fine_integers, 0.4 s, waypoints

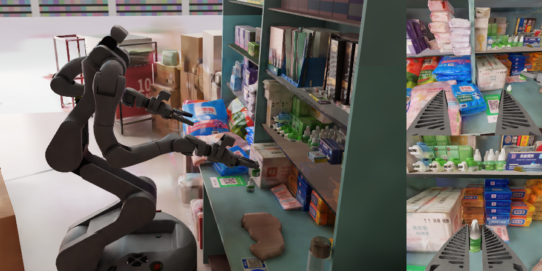R 615 -57 176, 92 12 -38, 13 -99 0, 25. L 339 261 303, 92 0 -39, -1 -100 -2, 119. Base. Camera 217 -1794 966, 8 94 -34, 100 -9 0
61466,-5728,17622,-25459,-1590,-17043,2479,33914,26085,30326,-26081,401,-17299,11864,0,0,0

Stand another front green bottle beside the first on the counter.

60833,-4976,11389,-25498,-1504,-17010,1828,33905,26084,30314,-26087,399,-17291,11863,-1,0,0
